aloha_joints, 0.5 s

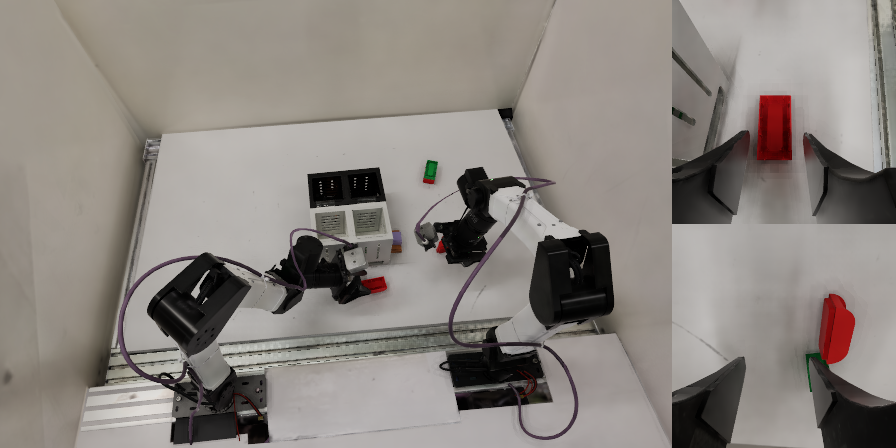R joints 4 88 60 -63 -15 -93, 254 -278 73, -3 26 -97, 99 12 0, 53. L joints -45 98 33 39 36 15, 215 -39 57, 10 -93 -36, -99 -11 2, 47. Camera -184 49 966, 53 -3 -85, -10 -100 -2
[-0.780, 1.719, 0.575, 0.683, 0.631, 0.261, 0.55, 0.066, 1.540, 1.048, -1.096, -0.256, -1.621, 0.61]

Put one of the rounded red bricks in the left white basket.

[-0.773, 1.820, 0.549, 0.811, 0.638, 0.266, 0.56, 0.066, 1.540, 1.048, -1.096, -0.256, -1.621, 0.62]
